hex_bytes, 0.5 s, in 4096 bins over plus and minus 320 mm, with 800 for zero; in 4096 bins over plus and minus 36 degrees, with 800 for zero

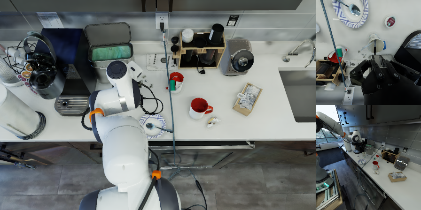R -144 864 526, -1 94 35, -100 0 -3, 25. Camera 1061, 0 89 45, 100 0 0

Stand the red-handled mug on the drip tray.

8BE4EB7D664F82D45D805
